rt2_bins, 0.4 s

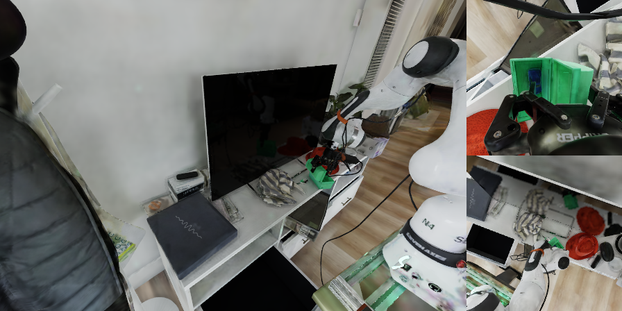R 500 -217 583, 9 28 -96, 33 90 29, 86. Camera -28 632 1222, 75 -41 -52, -47 -88 2

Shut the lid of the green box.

0 119 103 138 125 128 128 1
